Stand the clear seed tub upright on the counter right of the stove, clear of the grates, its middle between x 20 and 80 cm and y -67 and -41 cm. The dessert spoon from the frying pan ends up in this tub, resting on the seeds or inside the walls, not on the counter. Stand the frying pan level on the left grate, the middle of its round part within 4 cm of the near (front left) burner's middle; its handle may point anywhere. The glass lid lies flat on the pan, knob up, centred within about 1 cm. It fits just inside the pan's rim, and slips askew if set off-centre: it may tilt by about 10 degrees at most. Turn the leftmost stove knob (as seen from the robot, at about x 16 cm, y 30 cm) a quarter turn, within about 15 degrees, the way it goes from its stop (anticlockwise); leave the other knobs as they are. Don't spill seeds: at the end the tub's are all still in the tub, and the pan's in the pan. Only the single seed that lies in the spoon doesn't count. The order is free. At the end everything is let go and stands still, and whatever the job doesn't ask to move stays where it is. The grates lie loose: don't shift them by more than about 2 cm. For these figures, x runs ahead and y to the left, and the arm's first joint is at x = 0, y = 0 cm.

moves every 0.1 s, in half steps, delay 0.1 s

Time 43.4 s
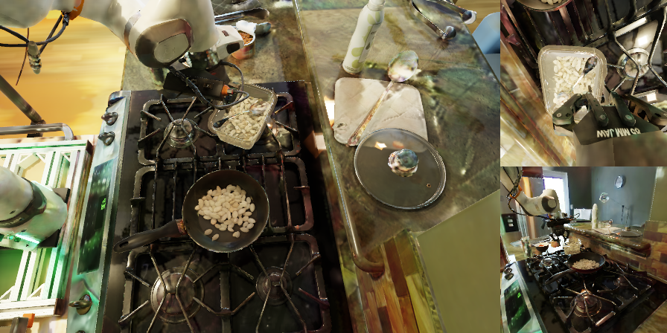C563 R484673381514599494407515533033e383554331

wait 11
R497500499500500500466
R497500499500500500466
R497500499500500500471
R497500499500500500481
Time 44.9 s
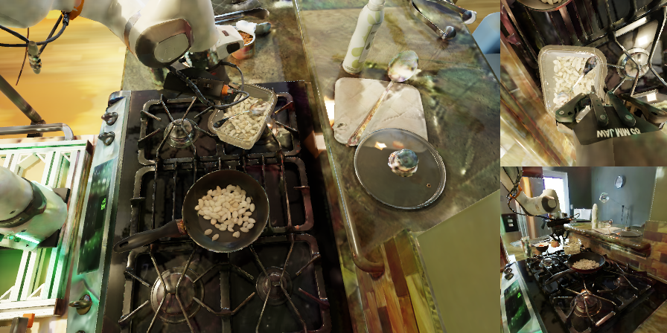C563 R484673381514599494407515533013e383554331

R497500499500500500491
hold
hold
hold
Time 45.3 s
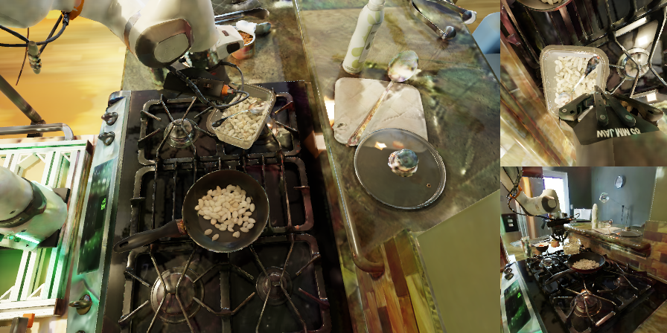C563 R483673381514599494407515533003e383554331

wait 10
R501482502
R501466502
R501440502
R501416502
R502414505
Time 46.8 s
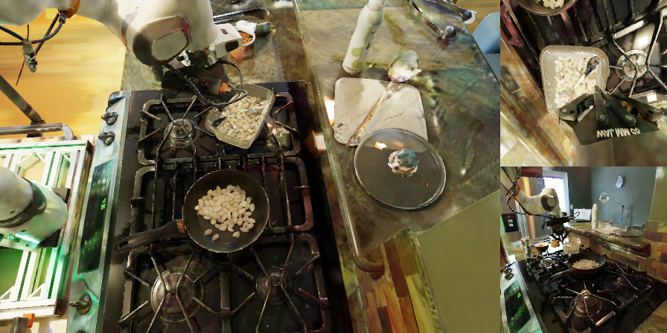C563 R483670380515599493407516533003e381553331

R502422508
R501446511
R501468511
R501484513
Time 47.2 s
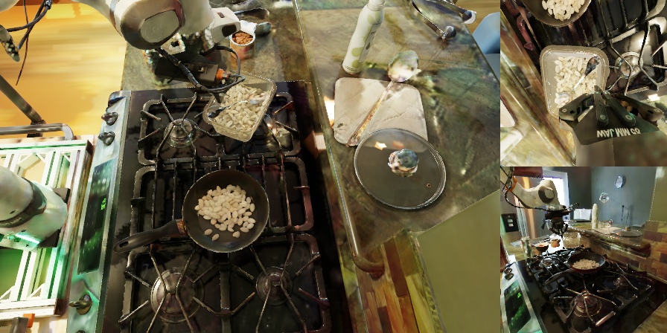C563 R483661380516598492407518533003e376552330

R504490514
R504490514
R506490513
R507492510
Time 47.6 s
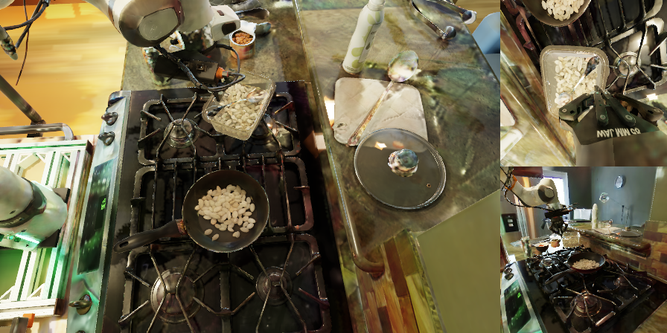C563 R483660380515599493407516533003e376551330

R505498506
R503502503
R503506501
R503506501
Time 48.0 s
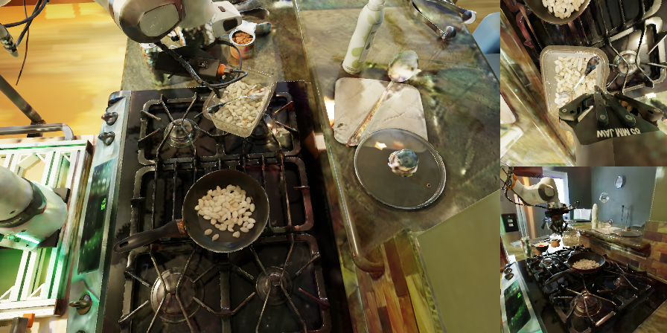C563 R483658381515599494407516532003e376551330

R502504499
hold
hold
hold
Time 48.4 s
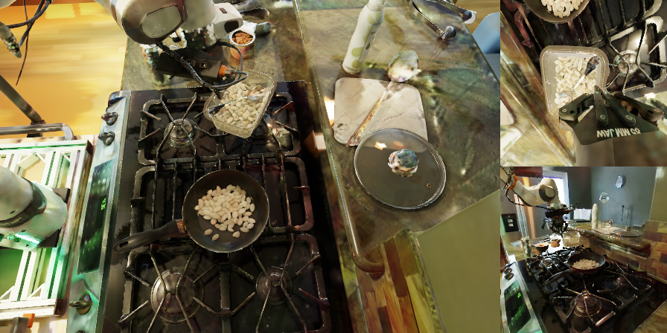C563 R483659381514599494407515532003e377552330

hold
R501490478499504498497
R502482457499508498497
R504468417499516498497
R501456383500522500497
R498454347500526500497
R493458327499528498497
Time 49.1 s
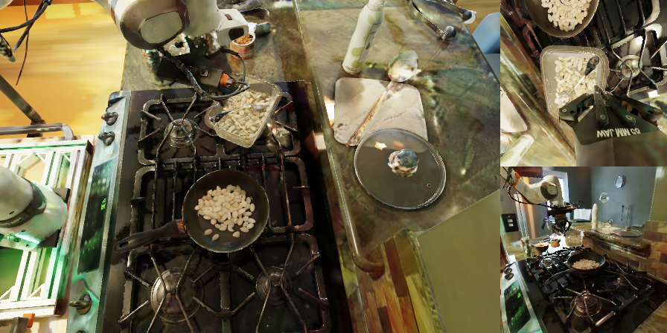C563 R486656371513599493409515540003e375551328

R488472319499530498497
R483486319501530497497
R482494321502530499497
R484500325502530499497
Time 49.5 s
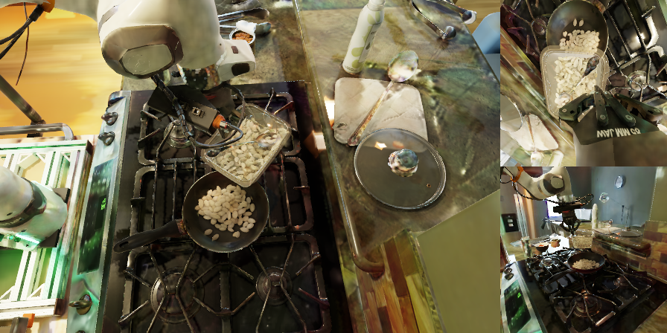C563 R488651344512599491417516553003e369550324

R486500326502530499497
R490500329501530497497
R493500330501528497497
R495500331499528498497
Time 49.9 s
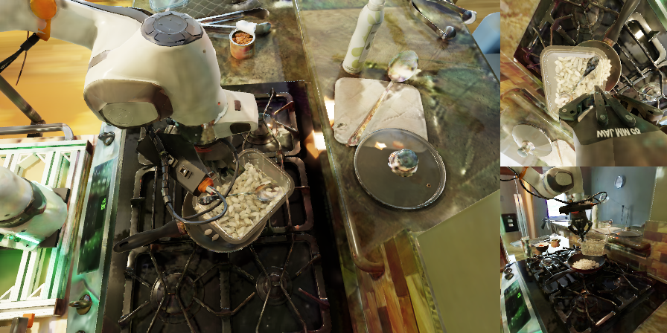C563 R488651316510599489427515566003e367549320

R500500331499528498497
R507500328498528496497
R513502327498528496497
R519504324497530499497
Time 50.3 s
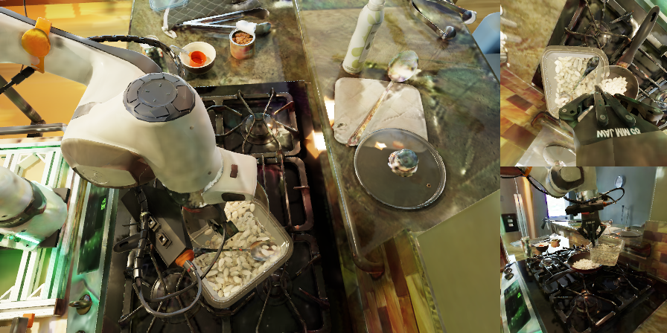C563 R487651290509599488438514577003e369550317

R522506323497530499497
R525506324497530499497
R525508324498528501497
R525508324500528500497
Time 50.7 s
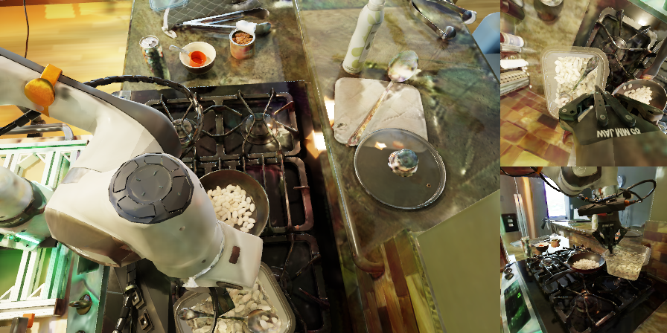C563 R487650263508599486451516586003e375551313

R525512324500530500497
R522514323501532502497
R522542341499528503497
R523568358499524503497
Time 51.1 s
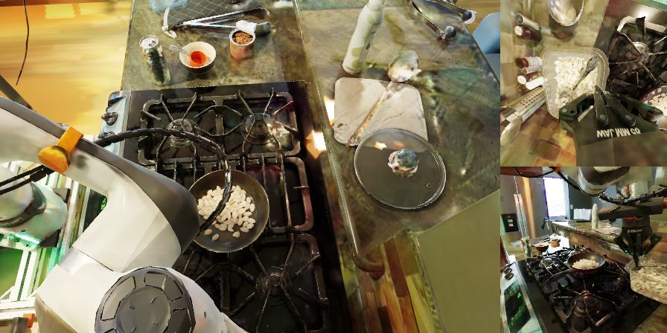C563 R489651236506599485466516593003e386555307

R521602398499514503497
R522626428499508503497
R522636452
R518636468
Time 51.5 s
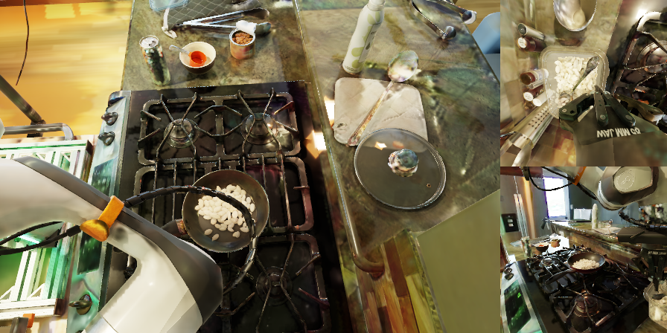C563 R489665222503599486473514595003e397562300

R515614475
R513590481
R510558484
R508536490
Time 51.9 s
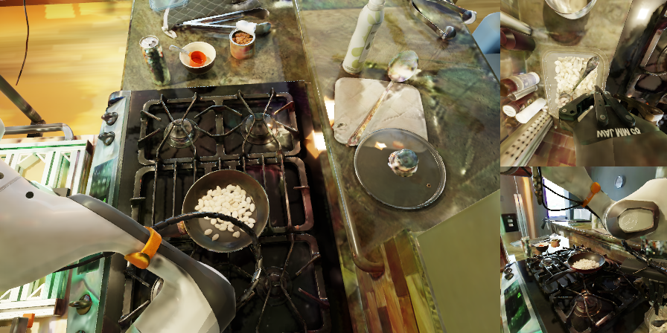C563 R490683219501599486474514595003e405568296

R509522491498498495497
R507518492498498495497
R507512492
R506510493
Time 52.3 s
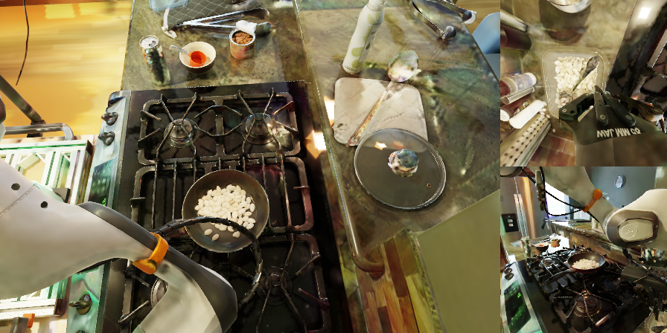C563 R491687218502599486473514595003e407570295

R505506496
R505504496
R505504496
R503504497
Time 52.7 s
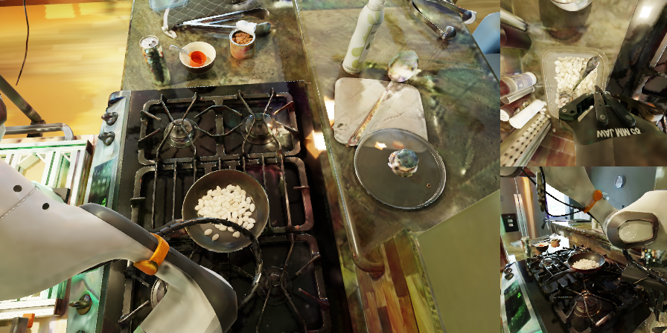C563 R491687218503599485473515595003e407570295

R499504498
R498504501
R496502502
R497502503
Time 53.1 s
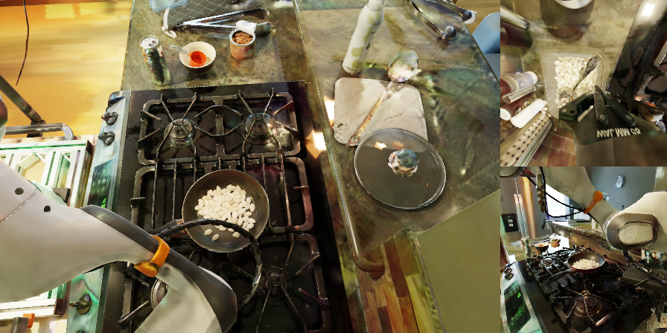C563 R492688217504599484473516595003e407570295

R497502503
R497502503
R497502503
R497502503
R497500503500500500533
R495500504500500500533
R495500504501500502530
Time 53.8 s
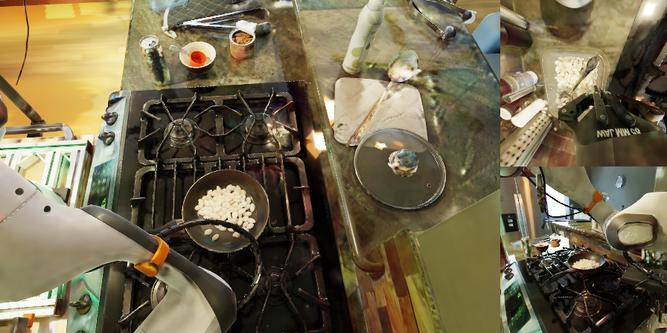C563 R492688217504599484473516595011e407570295

R497498503501500502520
R498496501500500500510
R498494501
R498496501
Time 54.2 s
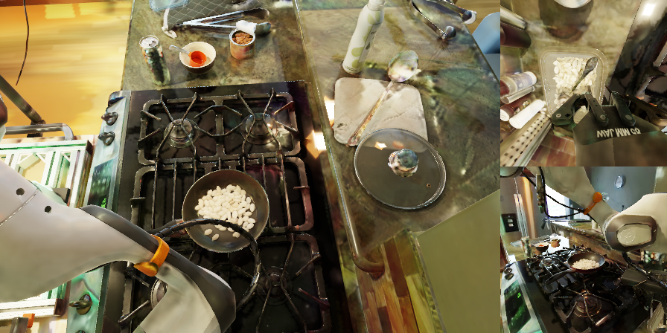C563 R492688218504599484473516595036e407570295

hold
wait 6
R500478500504506500500
R499458503508512498500
R498418510517522499500
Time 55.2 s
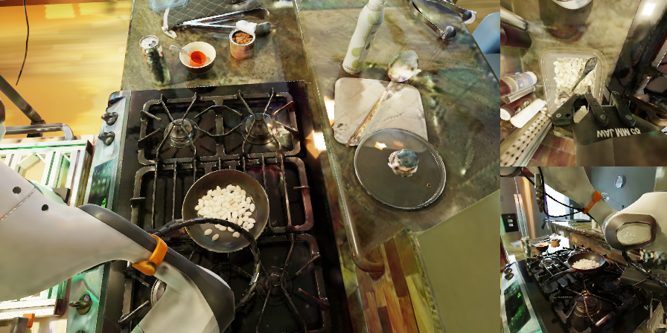C563 R491687218504599485474516595036e406569295

R497384512523532496500
R490368544532544494500
R480364573539554493500
R466404614541556494500
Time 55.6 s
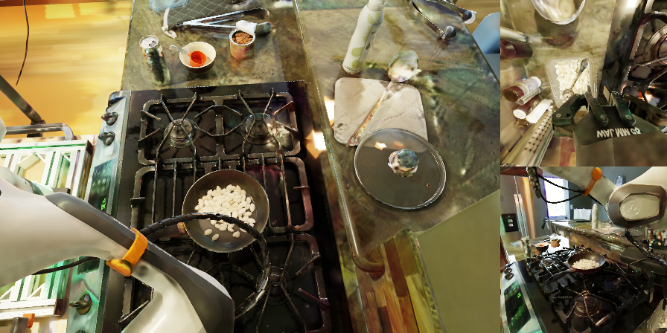C563 R490672221505600496489505599036e400565297

R457442643540554495500
R448482665538552496500
R439504675536550497500
R434512678536550497500
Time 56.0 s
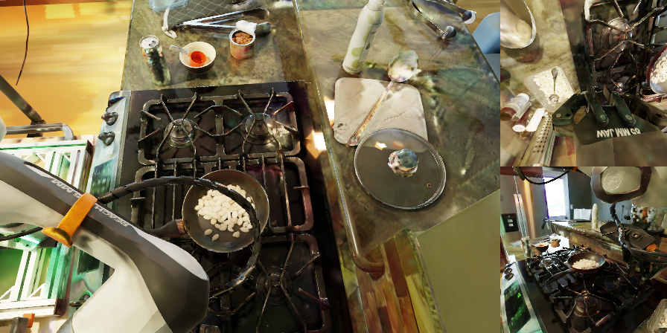C563 R485662241510598514514484598036e389558302

R435510675533550496500
R438506667531550495500
R441504664530550493500
R447502643525546493500
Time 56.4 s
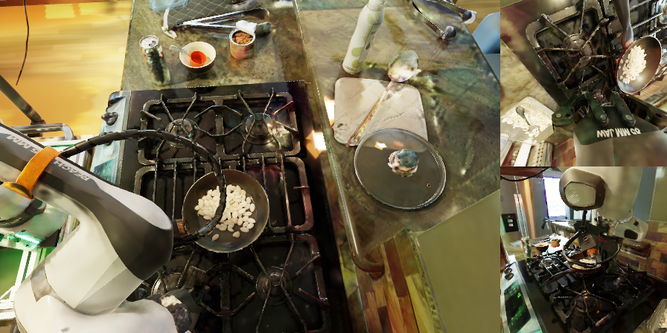C563 R477664267516594530534466588036e377552309

R451500624522540494500
R463498587516532497500
R475496560510526498500
R490496531505518498500
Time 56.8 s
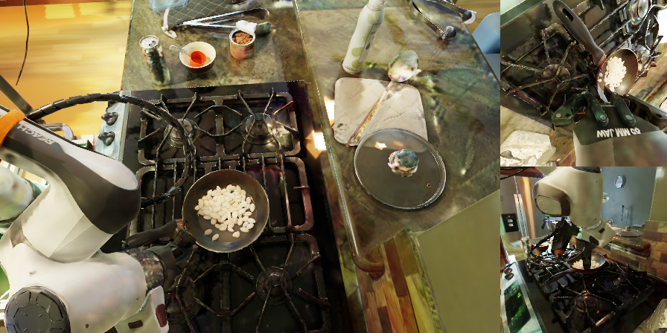C563 R470665285524590537547456576036e365549315

R500496513502512499500
R508496503502510499500
R511496499500508500500
R513498499500508500500
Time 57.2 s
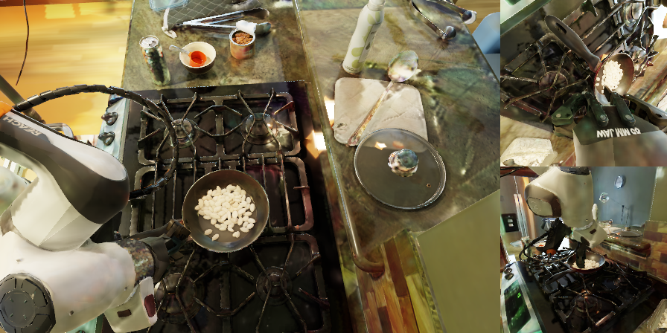C563 R468665288526589538549454574036e361549316

R512498497500508500500
R511498499500506500500
R508498498
R504500498
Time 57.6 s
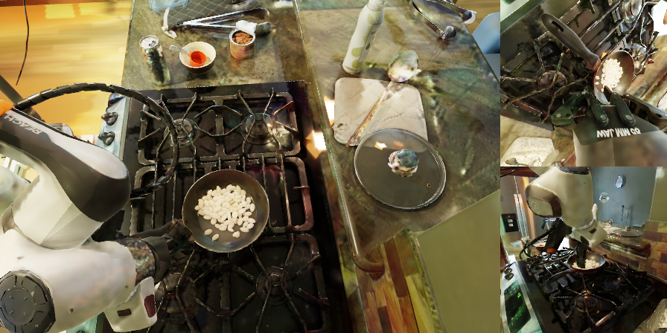C563 R469665288527589537551454573036e361549316

hold
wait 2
R510518502500496500500
R519538507500490500500
R526560514500490500500
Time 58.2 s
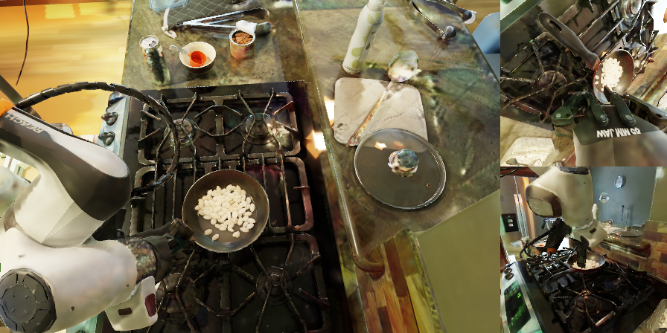C563 R469665289527589537551454572036e362549316

R530576517500490500500
R530576517500492500500
R526570514498494501500
R521546508498494501500
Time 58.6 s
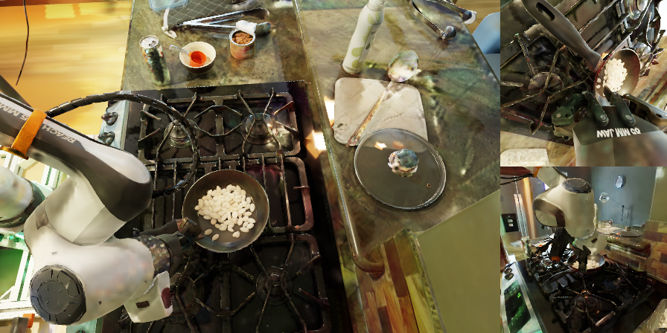C563 R472674292526589538550454573036e368550314

R517526503
R514510498
R512502497
R510500498
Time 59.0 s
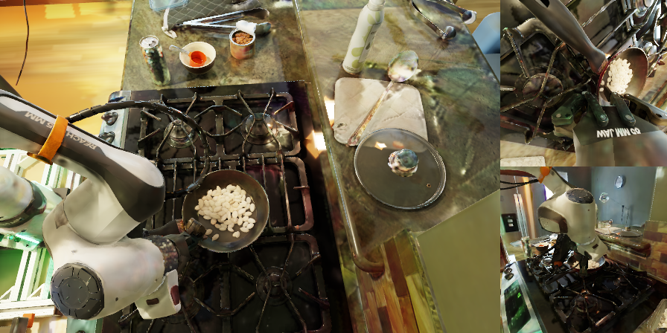C563 R473678293525589538550455574036e372550314

R508502498
R506504499
R504504498
R503504497
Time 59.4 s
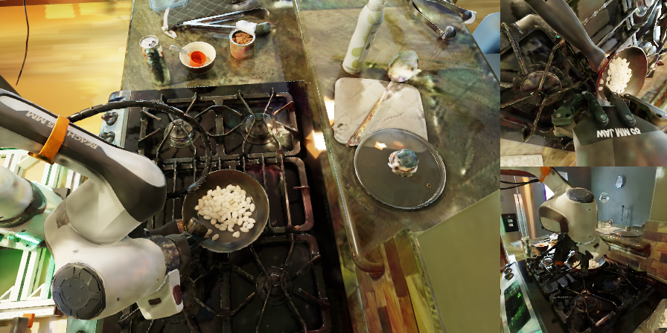C563 R474678293526589538549454575036e373550314

R501502497
hold
hold
hold
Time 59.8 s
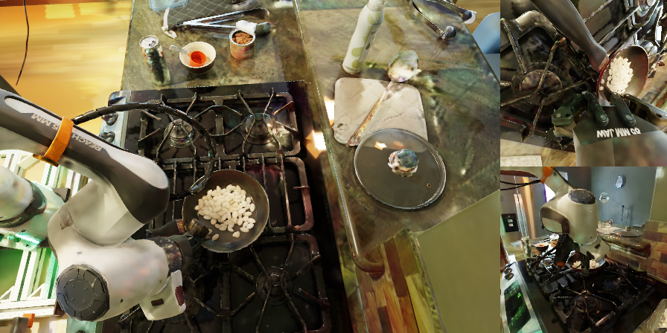C563 R475679293525589538548455575036e374551313

hold
hold
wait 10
R498498501502500499464
R498498501502500499464
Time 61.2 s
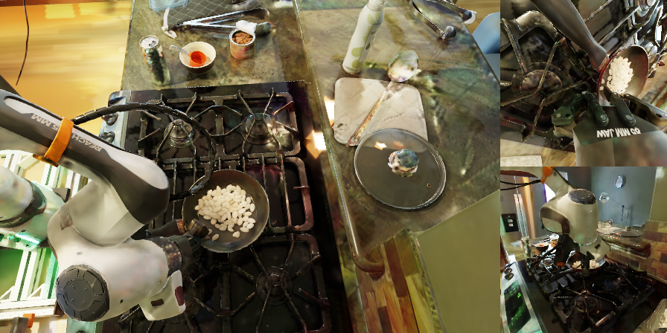C563 R475679293525589538548454575034e374551313

R498498501500500500468
R497498499500500500479
R497500499500500500489
R497500499500500500495
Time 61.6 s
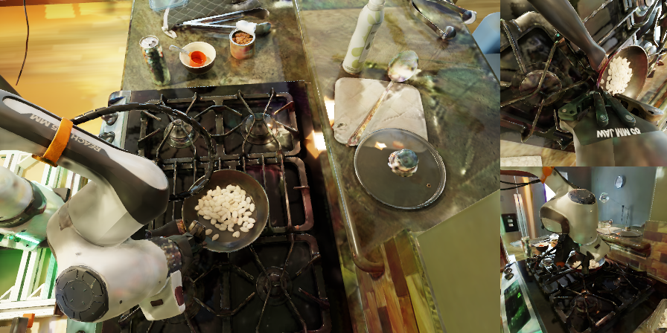C563 R475678293525589538548454574004e374551313

R497500499500500500495
R497500499500500500495
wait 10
R498478501
R500454500
R500438500
R502426499
R504436500
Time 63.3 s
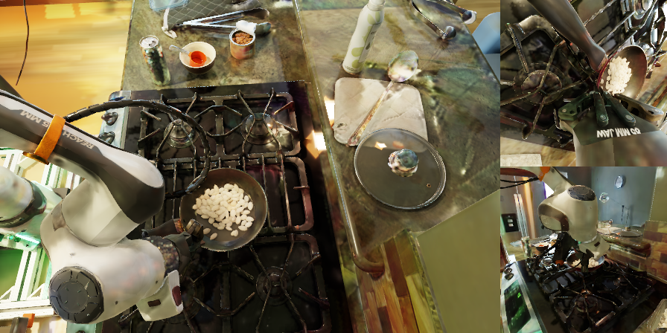C563 R474675293525589539547454575004e371550314

R506454499
R506472499
R505484498
R505490498
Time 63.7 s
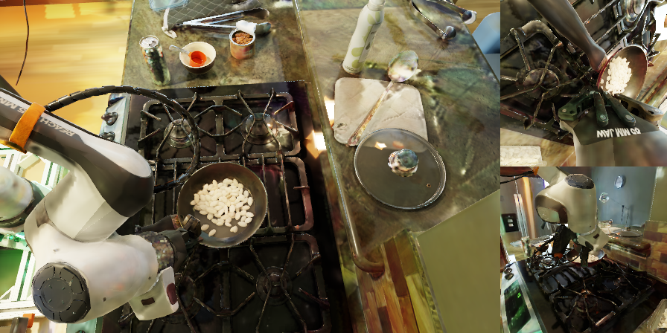C563 R474670293526588539546453575004e367550315

R505490498
R508488498
R508488498
R509490500
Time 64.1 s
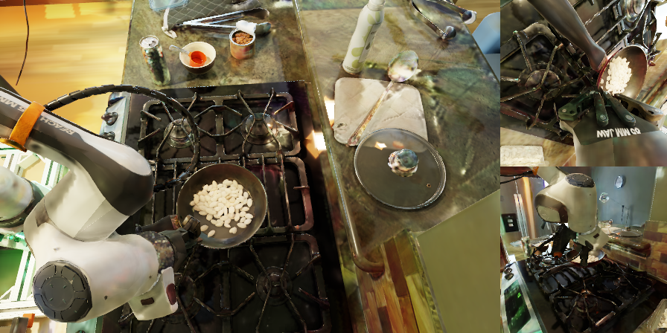C563 R473670293525589538548454575004e367549315

R507494501
R504498500
hold
hold
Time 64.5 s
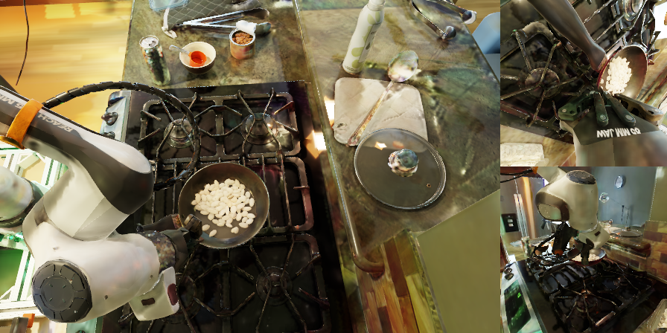C563 R474668293526589538548454574004e367549315

hold
R496500524500492500495
R488498545500484500495
R476492586500470500495
R465488617499460498495
R452486650498448496495
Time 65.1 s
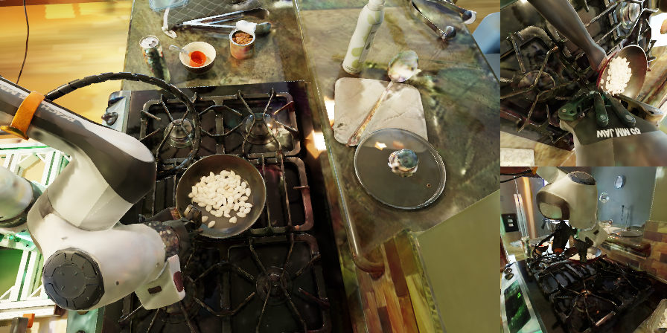C563 R473668300521589541543454578004e366549316

R442486667498442495495
R436488672498438495495
R434494673498438495495
R434500669500438496495
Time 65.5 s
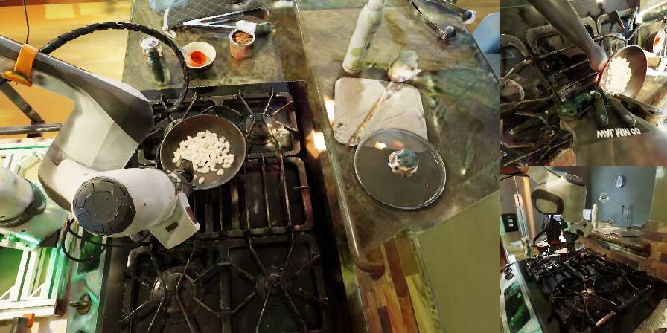C563 R467666325508589545519454587004e360549319

R435506666500438496495
R443518645500444496495
R453526627500450496495
R469550580502466495495
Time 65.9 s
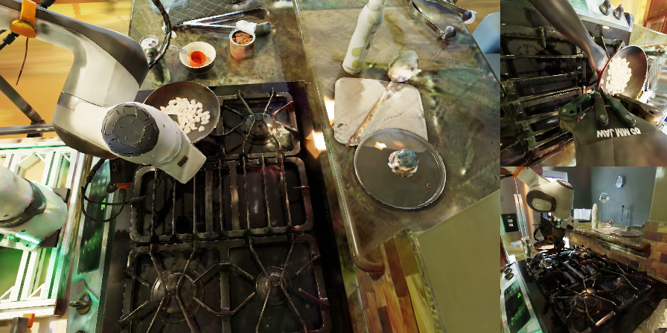C563 R458666350495589545492455589004e358549321

R484570542503480497495
R500572513505492496495
R508566503505498496495
R512552503505500496495
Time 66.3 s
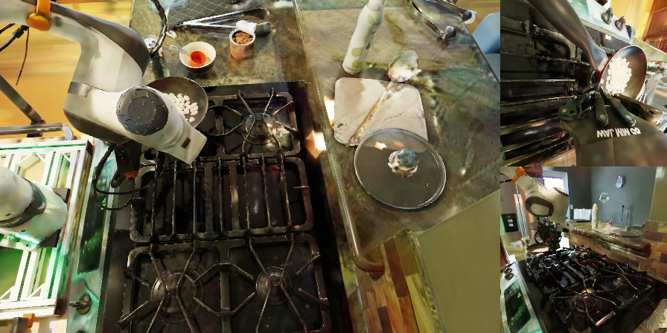C563 R454672358489589543482455588004e361549322

R511540504504500494495
R511528506504502494495
R510520507504502494495
R508514507504502494495
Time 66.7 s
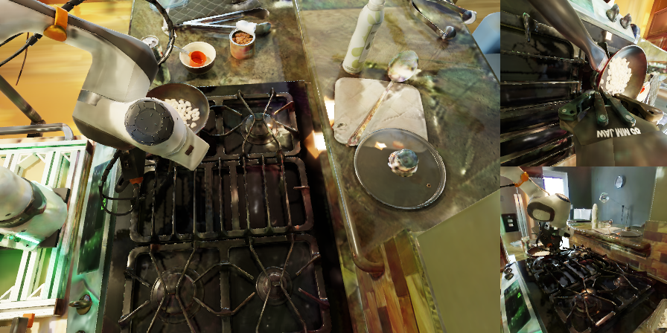C563 R454677357488589543482455588004e365549323

R508512507504500494495
R508512507504500494495
R505512506
R502510504
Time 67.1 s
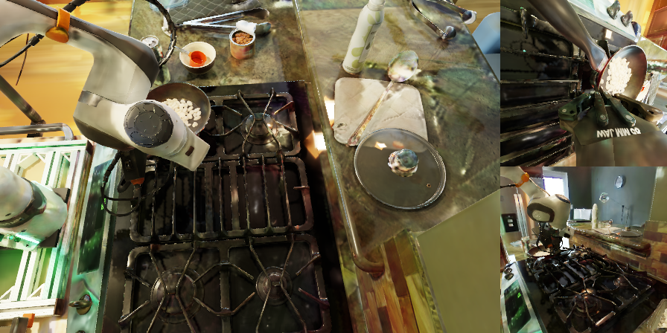C563 R455678358490589545481454587004e365549323

R501506502
R500504500
R499504498
R499504498
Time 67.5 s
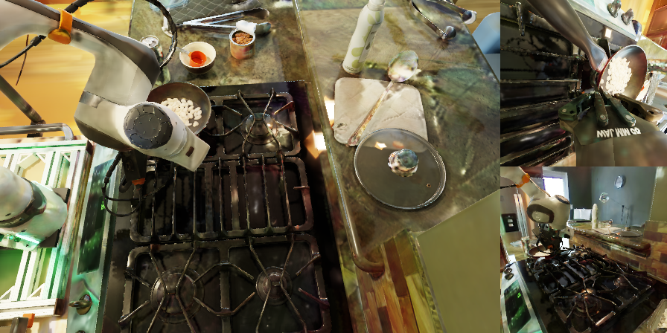C563 R456678358491589545481454587004e366549323

R499504498
R499504498
R499504498
R499504498
R499504498
R499504498
R499504498
R499504498
R499504498
R499504498
R499504498
R497504499
R497502499
R497502499500500500540
R497502499500500500540
R497502499500500500540
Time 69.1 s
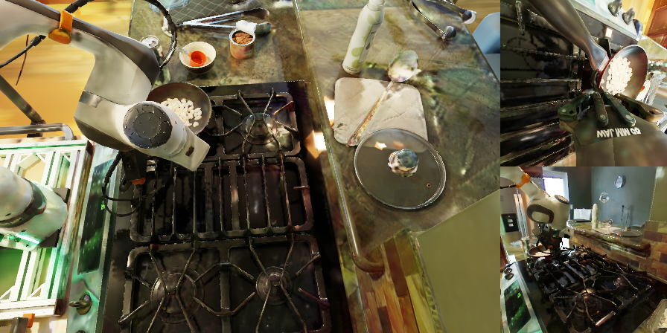C563 R455679358491589545481454587012e366549323

R501496502501500502540
R503490503502500499540
R505490502502500499531
R505490502502500499521
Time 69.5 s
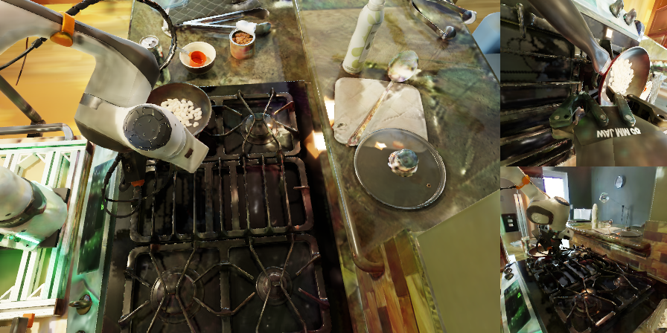C563 R455680358491589545481455587051e366549323

R503490503502500499511
R503490503
R501492502
R498494501
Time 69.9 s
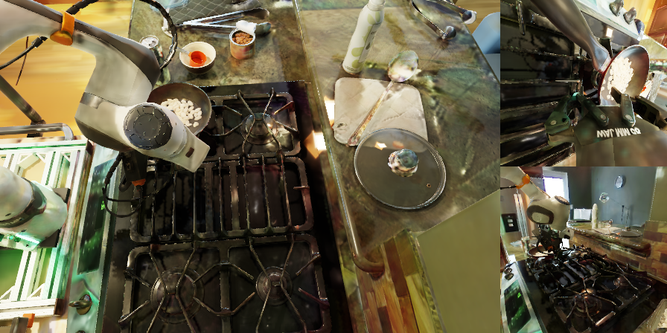C563 R456679358492589545481455587067e366549323

R496496500
R494498501
R494498501
R496498500
hold
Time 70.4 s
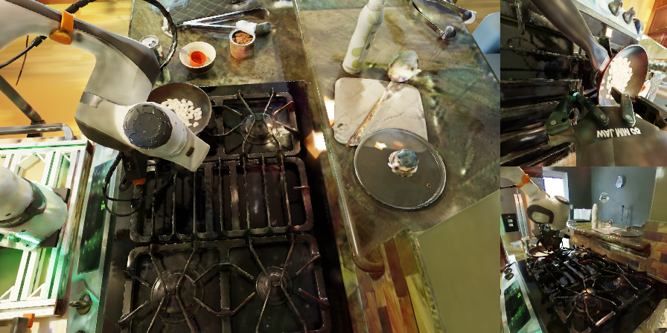C563 R456679358491589545481454587067e366549323

hold
hold
R501480488498502496500
R503460479496504495500
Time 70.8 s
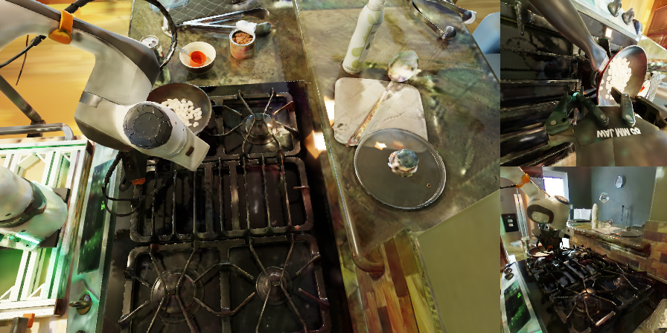C563 R456678359491589545481454587067e365549323

R514422463492506488500
R522394448488508483500
R564386442484510479500
R600390444482512475500
